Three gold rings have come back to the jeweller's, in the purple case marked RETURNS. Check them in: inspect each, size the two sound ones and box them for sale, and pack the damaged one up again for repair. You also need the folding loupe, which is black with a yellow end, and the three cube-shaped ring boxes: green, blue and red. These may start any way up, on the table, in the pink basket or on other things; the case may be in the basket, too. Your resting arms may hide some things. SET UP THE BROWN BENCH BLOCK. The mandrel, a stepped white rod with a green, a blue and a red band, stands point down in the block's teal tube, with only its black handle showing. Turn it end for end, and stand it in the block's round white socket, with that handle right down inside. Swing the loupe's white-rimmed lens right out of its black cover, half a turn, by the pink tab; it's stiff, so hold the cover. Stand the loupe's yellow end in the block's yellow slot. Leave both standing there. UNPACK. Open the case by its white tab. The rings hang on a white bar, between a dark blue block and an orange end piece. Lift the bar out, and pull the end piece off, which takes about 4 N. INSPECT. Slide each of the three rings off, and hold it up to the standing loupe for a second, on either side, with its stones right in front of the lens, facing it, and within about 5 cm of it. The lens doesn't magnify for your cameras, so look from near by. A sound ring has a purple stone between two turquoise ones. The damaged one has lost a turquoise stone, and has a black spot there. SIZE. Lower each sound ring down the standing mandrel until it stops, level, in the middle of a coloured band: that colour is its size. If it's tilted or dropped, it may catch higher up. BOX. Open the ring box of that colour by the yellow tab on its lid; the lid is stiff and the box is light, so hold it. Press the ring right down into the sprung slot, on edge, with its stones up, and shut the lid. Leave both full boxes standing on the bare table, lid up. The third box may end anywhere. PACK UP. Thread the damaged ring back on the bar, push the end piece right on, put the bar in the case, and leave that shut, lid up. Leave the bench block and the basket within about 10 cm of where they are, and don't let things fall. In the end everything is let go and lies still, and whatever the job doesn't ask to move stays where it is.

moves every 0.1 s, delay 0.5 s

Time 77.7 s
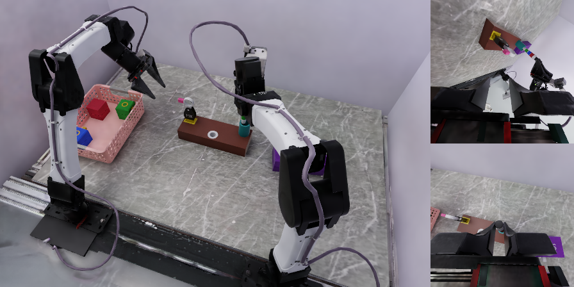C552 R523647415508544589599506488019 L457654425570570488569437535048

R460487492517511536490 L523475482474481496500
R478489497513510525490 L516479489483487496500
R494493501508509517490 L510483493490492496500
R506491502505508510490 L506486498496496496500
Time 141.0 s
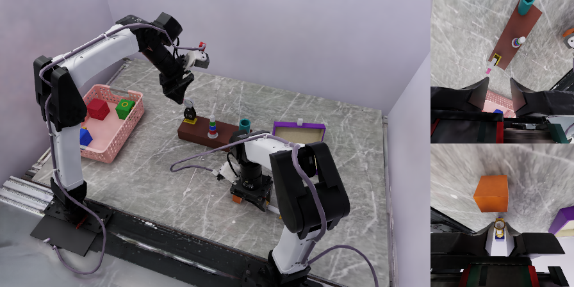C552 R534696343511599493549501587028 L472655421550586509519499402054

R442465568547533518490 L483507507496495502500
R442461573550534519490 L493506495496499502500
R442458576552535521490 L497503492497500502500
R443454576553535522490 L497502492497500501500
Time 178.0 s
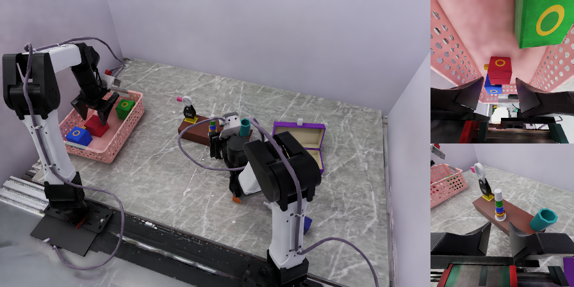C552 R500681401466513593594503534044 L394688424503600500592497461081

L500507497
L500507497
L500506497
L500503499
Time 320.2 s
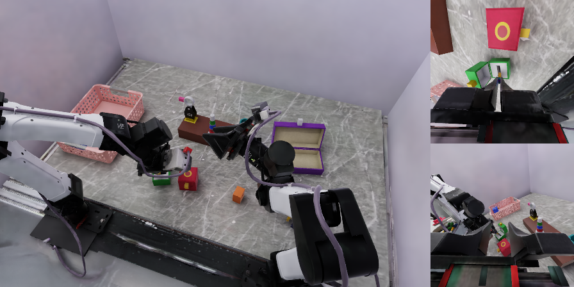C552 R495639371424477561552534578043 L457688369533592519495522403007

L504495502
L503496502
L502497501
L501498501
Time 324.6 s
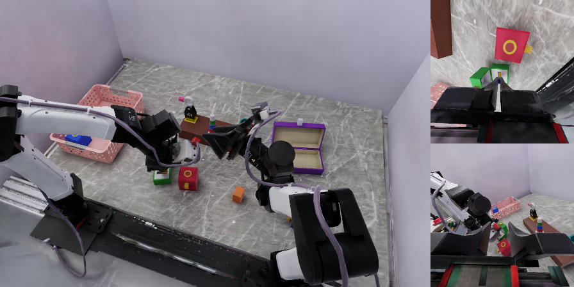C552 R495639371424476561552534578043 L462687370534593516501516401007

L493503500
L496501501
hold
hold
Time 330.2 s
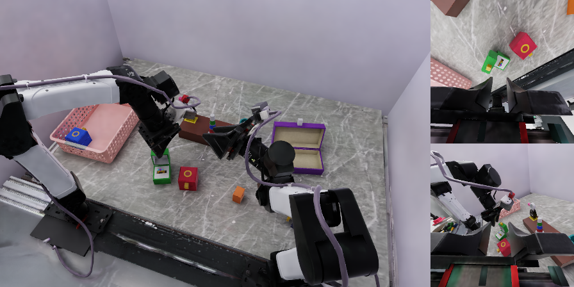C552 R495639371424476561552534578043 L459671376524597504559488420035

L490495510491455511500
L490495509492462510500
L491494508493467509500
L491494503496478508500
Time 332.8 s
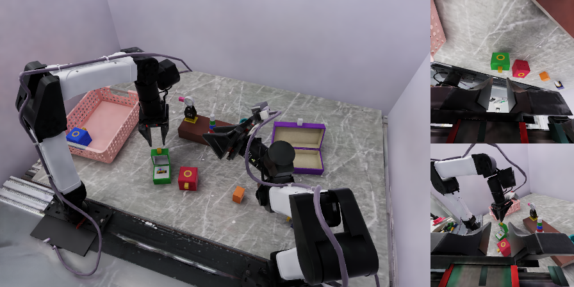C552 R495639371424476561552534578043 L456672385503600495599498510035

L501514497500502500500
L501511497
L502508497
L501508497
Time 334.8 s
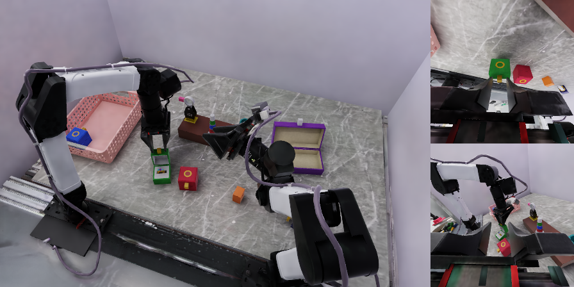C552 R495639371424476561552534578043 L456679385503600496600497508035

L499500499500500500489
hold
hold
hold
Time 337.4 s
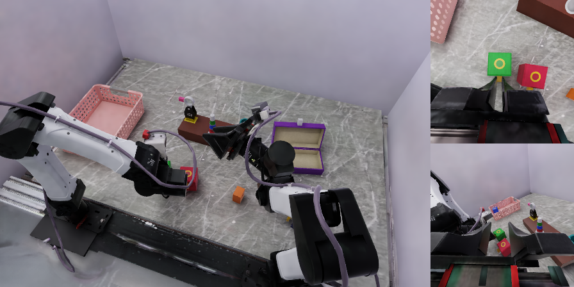C552 R495639371424476561552534578043 L458688365498567574600499503012

L498503502
L498502502
L499501502
hold
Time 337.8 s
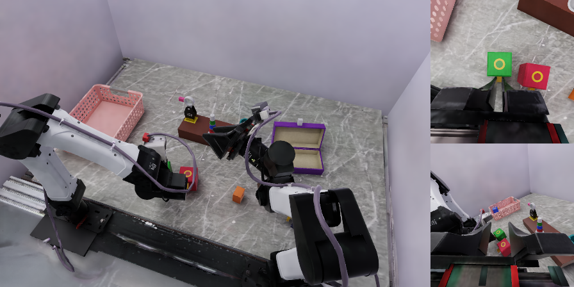C552 R495639371424476561552534578043 L458690365498566575600498504012

hold
R511524497491503488500 L499501501500500500522
R521549494482506476500 L500501501500500500522
R537559486476510464500 L498494494500500501518
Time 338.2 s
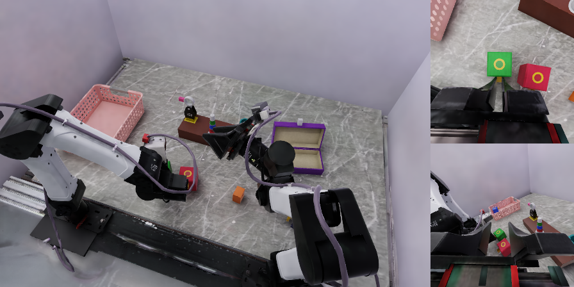C552 R495639371424476561552534578043 L458690365498565576600498505012

R547561479474512458500 L498486487
R553563474470512455500 L501479482
R559564469466512451500 L505474479499501499500
R564563463465510449500 L504479485
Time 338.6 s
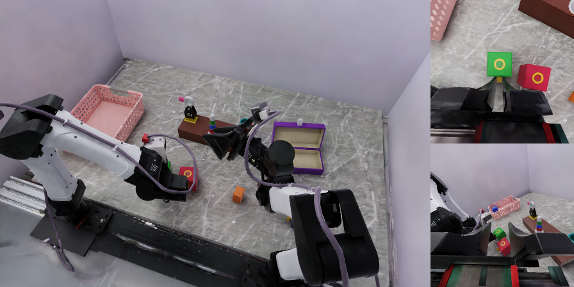C552 R496641371425481563555534576043 L458691366497565576600498505024

R566561457464506447500 L499487491
R565556451463499447500 L495492496
R561551448463492450500 L497493497
R554547447463486455500 L499493497
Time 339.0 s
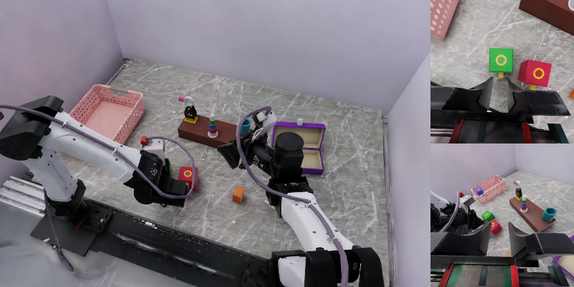C552 R506652368432513572572526564043 L458689362498564576600498505033

R549543447463482460500 L500493497
R546534449464479463500 L501494497
R545527454466478465500 L501495498
R542524457467478468500 L501497499
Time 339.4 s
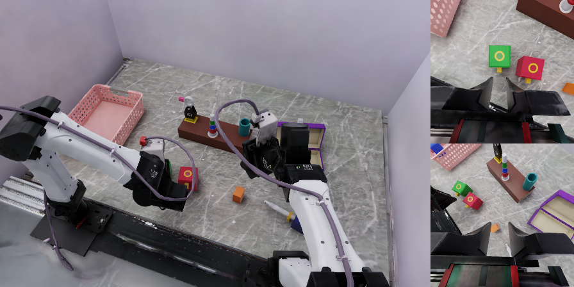C552 R523665362454558567585506552043 L459686360498564577600497505033

R538524459468479470500 L500498499
R531521463471481475500 L501498500
R526518468474483479500 L501498500
R518510476482489486500 L501498500
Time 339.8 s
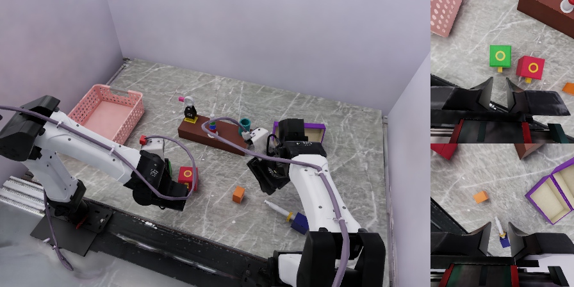C552 R537678350476590536577495564043 L459685360497565576600498505033

R512504480488493491500 L501498500
R506500484492496495500
R503499485493497498500
R501500485493498499500
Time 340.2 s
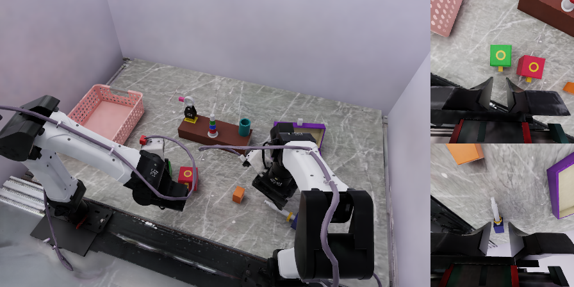C552 R547687341498600506563497578043 L459685359497565576600498505033

R501500485493498499500
R500500486494498499500
R500500490495499500500
R500500494
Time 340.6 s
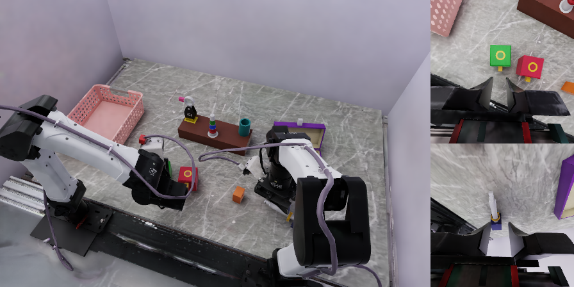C552 R551688339507600499558497581043 L459684359498565576600497505033

hold
hold
hold
hold
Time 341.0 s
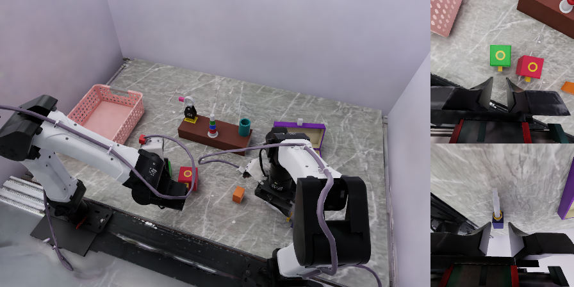C552 R551688336508600495556500583043 L459684359498565576600497505033

hold
R499500502
R499500502
R499500502
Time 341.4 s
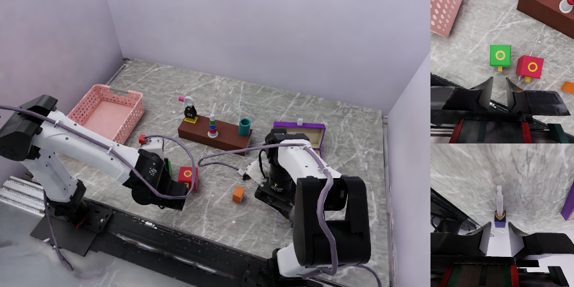C552 R551688335508599493556502583043 L459684359498565576600497505033

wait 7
R500499502
R500506503502501500500
R501512504502502500500
R501516503502503500500
R501516500501503500500
R501514497
R501512497
R502512495
R502513494498502500500
R502513493498502500500
R502511494
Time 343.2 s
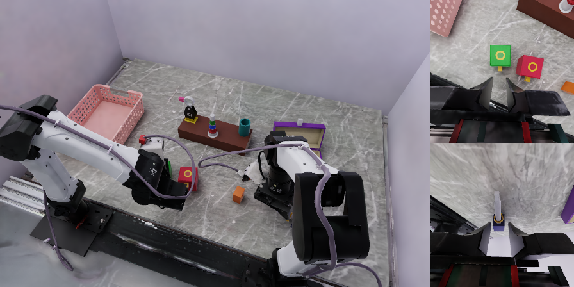C552 R551692336508600494556501583043 L459684359498565576600497505033

R501508494
R501505495
R501504496
R501504495
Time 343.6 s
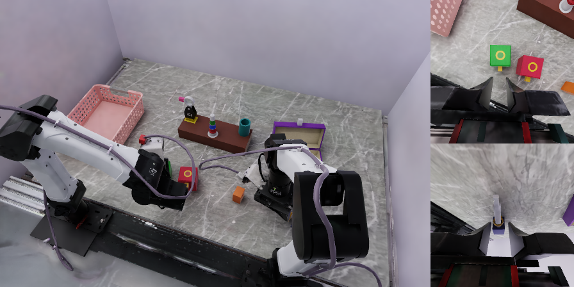C552 R551694336508600495556500583043 L459684359498565576600497505033

R501504494
R501503495
R501502497
hold
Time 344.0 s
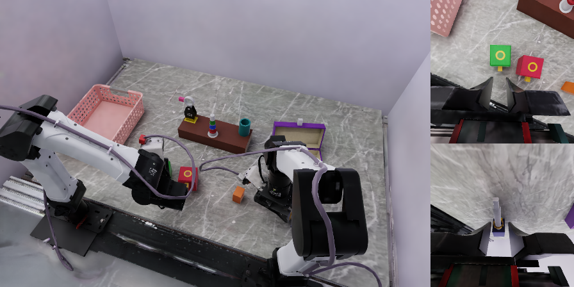C552 R551696336508600494556501583043 L459684359498565576600497505033

hold
hold
hold
R500500499500500500460
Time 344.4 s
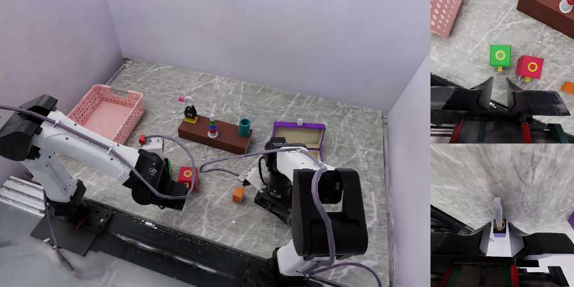C552 R551696335508599493557501582043 L459684359498565576600497505033

R500500499500500500460
R500500499500500500471
R500500500500500500476
R500500500500500500476
R500500500500500500476
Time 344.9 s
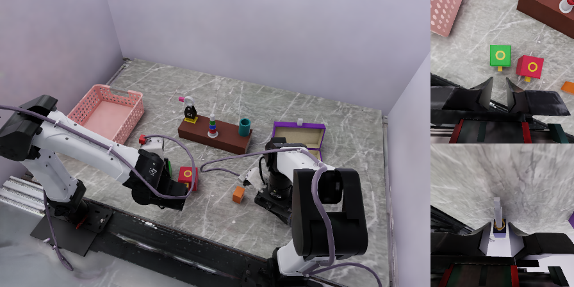C552 R552697335508599493557501582036 L459684359498565576600497505033

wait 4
R496498501 L490493512500505503500
R492497502500502500490 L479486523499509505500
R486497507 L464477536498511506500
R481497513 L453472546498511507500
R477497517 L451472547498513507500
R476496519 L453476545497515507500
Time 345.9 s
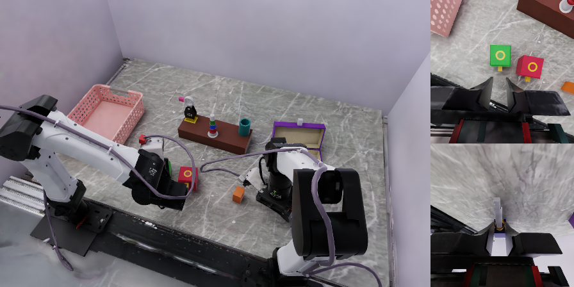C552 R552697335508599493557501582025 L459684359498566575600498505033

R476496520 L453479544497513506500
R476495520 L455479544496510504500
R475495520 L461482540497507503500
R474495520 L467485535496506502500
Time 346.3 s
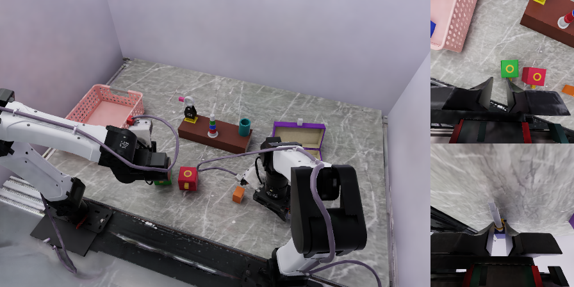C552 R549697336509599492559501581025 L449675370502567574600498499033

R473495519501500502490 L487493522497508500500
R473495517500500501490 L504495513498510498500
R476487513 L516495507500510496500
R479478510498500501490 L517495506501508495500
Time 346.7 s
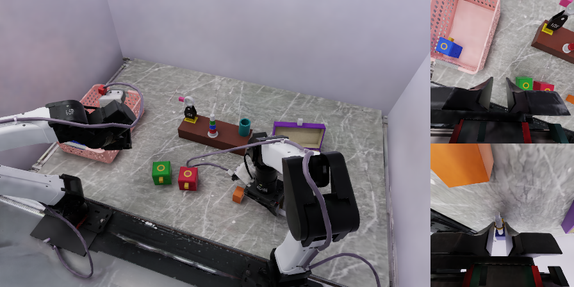C552 R543697340509599492559501581025 L430664385502567574600497499033

R479468514504505504490 L514495506502505495500
R478461519508509506490 L514495507502503494500
R468465533519518512490 L512495506502502495500
R458468546528525517490 L508496505502501496500
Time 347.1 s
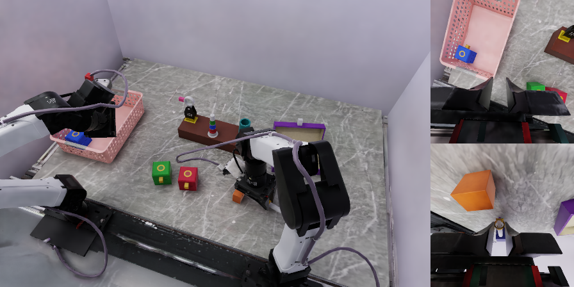C552 R537697345510599492558501581025 L421663391499571571600502499033

R450468555536530520490 L505498504
R445466564542533523490 L502500502
R444463568544534524490
R446462569545535524490 L499502499
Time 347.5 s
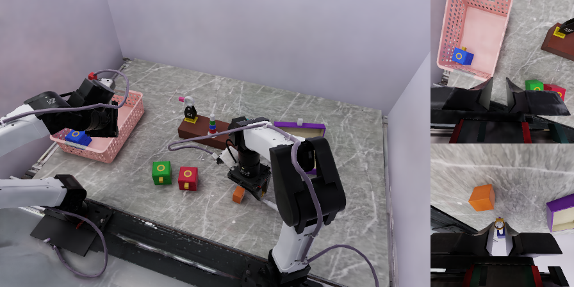C552 R531691350507600496563499578025 L423663391504571570600501494033

R451462566544536524490 L498502499
R453461565545537523490 L498501499
R456458564546537524490 L498501499
R457453565547538525490 L498502499
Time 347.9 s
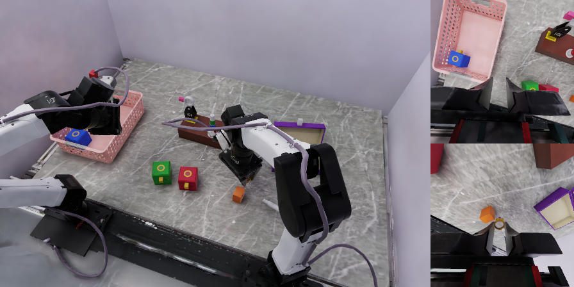C552 R519685361495597522581491557025 L425661393507569572600497493033

R458452564547538525490 L498502499
R460454563546539525490 L498501499
R462459558544539524490 L498501499
R464458555544539524490 L498502499
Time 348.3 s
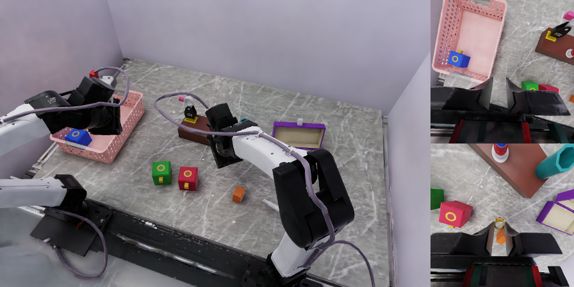C552 R505681376491583555596492527025 L425662393507569572600497493033

R462452555545538525490 L498501499
R459446555546536526490 L498501499
R463451554541531523490 L498501499
R469459552534526520490 L498501499
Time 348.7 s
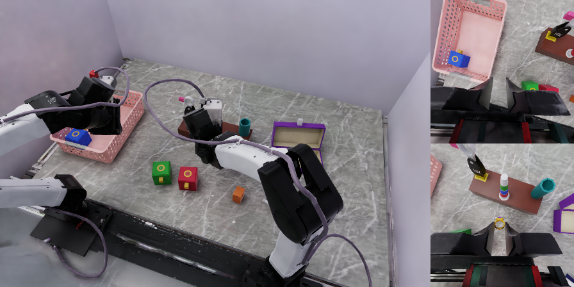C552 R492676390500558582600505497025 L425662393507569572600497493033

R486468546523518514490 L498501499
R499475540515511509490 L498501499
R506477525510507506490 L498501500
R507477517508505505490
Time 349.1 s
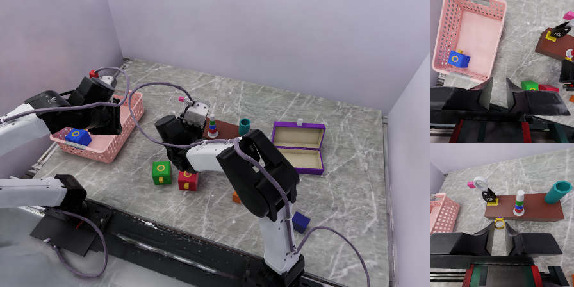C552 R480674405519531593593524473025 L425662393507569572600497493033

R502479509507504504490
R496480505506502503490
R495480505506502503490
R495481505506502503490
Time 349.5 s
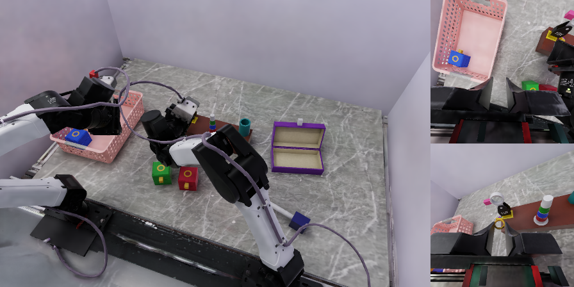C552 R473672417529517594586538466025 L425662392507570571600498493033

R496483504505502503490
R499490502503502501490
R500497500
hold
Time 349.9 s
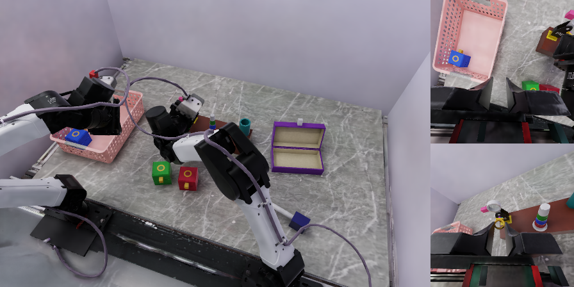C552 R476671419532516594585540465025 L425662392506570571600498493033

R499502499
R499502499
R498502499
hold
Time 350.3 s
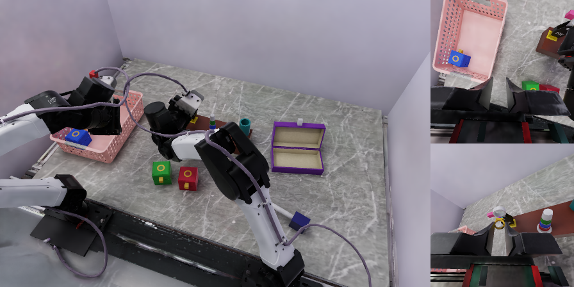C552 R475666421533512594582545465025 L425662392506570571600498493033

hold
hold
hold
hold
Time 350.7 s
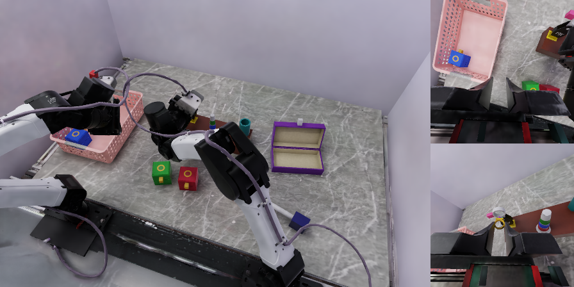C552 R475666421534512593583544465025 L425662392506570571600498493033

R500500490500501500490
R499499481499502499490
R496494474498501498490
R496489469496500497490
R500476468492495496490
R505462468490491495490
R520472461481482491490 L515501494505502496500
R529491454473472488490 L530501488510503492500
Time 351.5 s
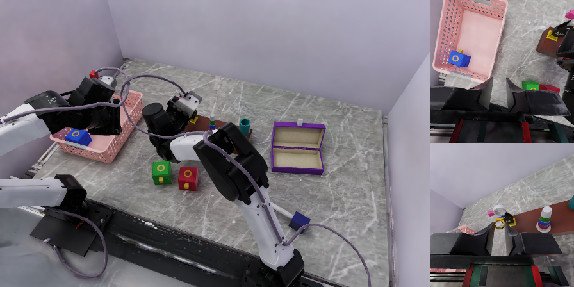C552 R474667419534512593583543465025 L425662392506570571600498493033

R540516447465467482490 L551504478513509488500
R545530446461464478490 L563503474516511485500
R547534445460464477490 L569503471516513484500
R546535441459463477490 L571503469516514483500
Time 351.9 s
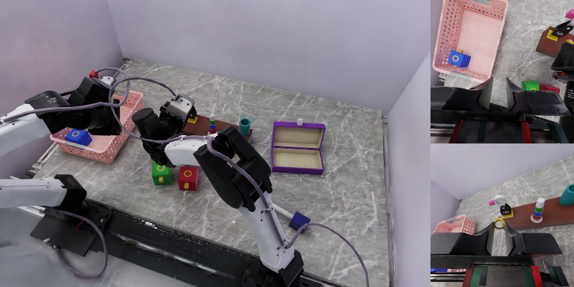C552 R471664411529517594588534466025 L425662392506570571600498493033

R545533438459462478490 L573502468515514482500
R546531436460462479490 L574502467514514483500
R547530434460462480490 L575500465513515482500
R548529433460462480490 L576497463513516481500
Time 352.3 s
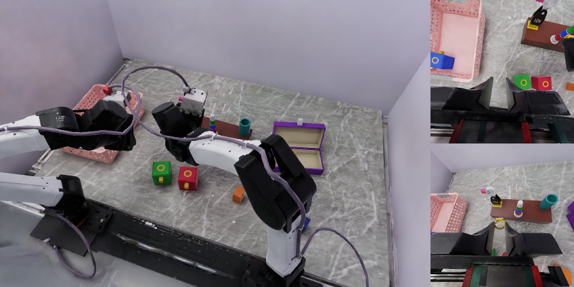C552 R482663398509540591598514484025 L439666383523562575597494475033

R548527433460463480490 L575495461513517480500
R548523435461463481490 L575493460514518481500
R547517439463464482490 L574493459514519482500
R546514444463464483490 L573493458514520482500
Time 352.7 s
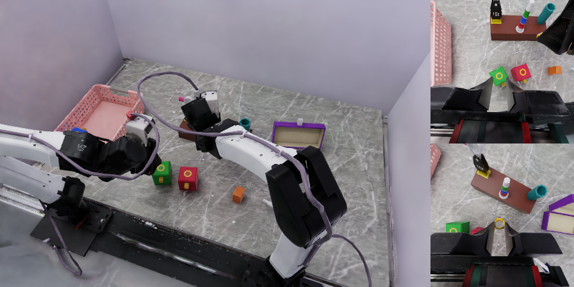C552 R495669386497566575599494509025 L457670371543551575589490456033

R545516449464466483490 L571493457514520483500
R544520451464468483490 L570493456514521483500
R535527458471476487490 L570496454513521485500
R527532465478483491490 L573496452511522485500
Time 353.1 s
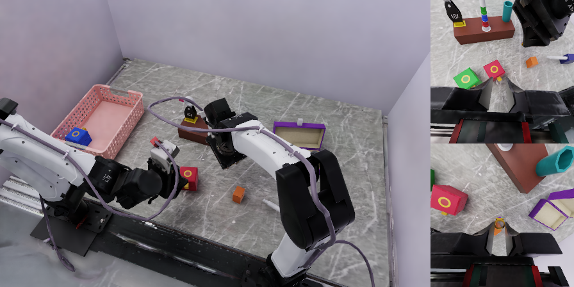C552 R512679368496591540587483547025 L480676357564536568575488435033

R518536472485491496490 L569495454509521486500
R514538476489497497490 L562497458508520488500
R509526485493500499490 L543491470505515490500
R505515491496501500490 L528486478502511491500
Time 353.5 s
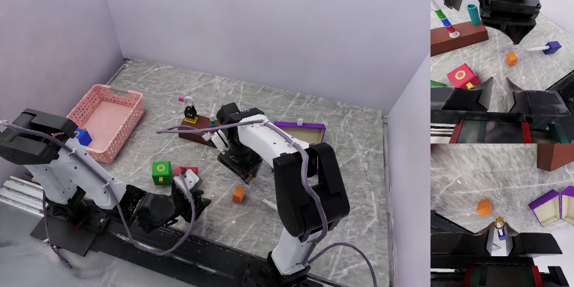C552 R525684357506599511566488574025 L497685346577524559561496421033

R504506493 L517482485500507492500
R505504491497502500490 L513483487500506493500
R505503489496502500490 L512486488500505495500
R505503488496502500490 L512488488499505495500
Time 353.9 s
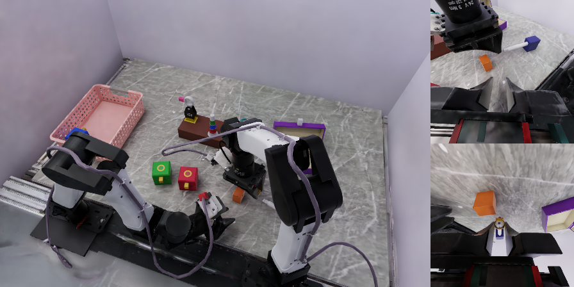C552 R529692351510599498557495582025 L512690336586515548549501413033

R505503488496501500490 L510490490499504496500
R503502490497501500490 L506494493499503497500
R500500494 L502499497
R499499498 L501502499
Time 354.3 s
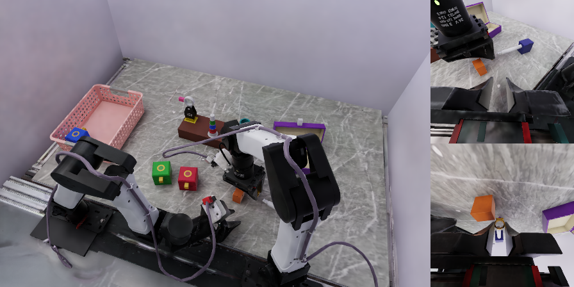C552 R530695351510599499556495582025 L517690334589511545545502411033

R499498498 L500503500
R499498499 L500503501
R499498499 L499502501
R499498499
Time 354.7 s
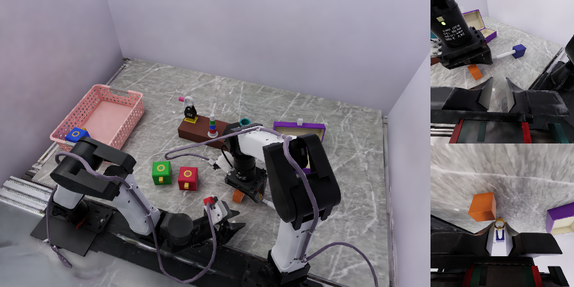C552 R531696349511599496557497582025 L519686331591507541541499409033

R499498499
hold
hold
hold
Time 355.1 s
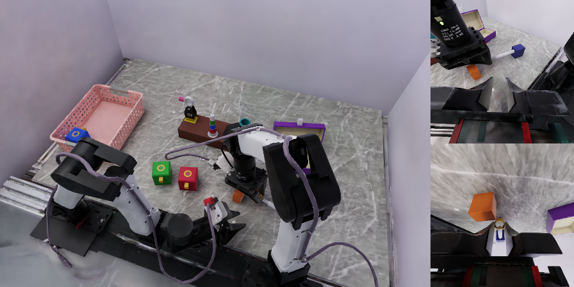C552 R531696349511599496557497582025 L519686331591507541541499409033

hold
hold
hold
hold
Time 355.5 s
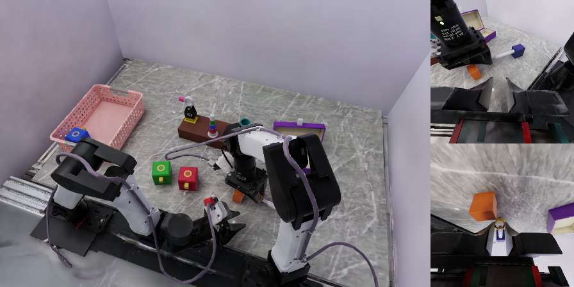C552 R531696349511599495557497582025 L519687331591507541541499409033

hold
R502501500
R504501499499502500490
R506502498
R508502497499503501490
R508502497
R507501497
R505501498
R504501497
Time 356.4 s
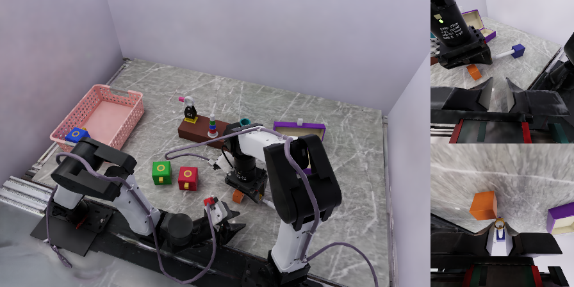C552 R531696349511599496558497582025 L519687331591507541541499409033

R505501498
R505501498
R504501500
R503501501
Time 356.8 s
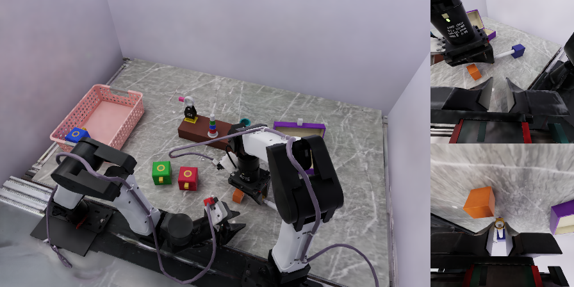C552 R533696348510599495560498580025 L519687331591507541541499409033

R502501502
R502502502
R502501502
R501501502
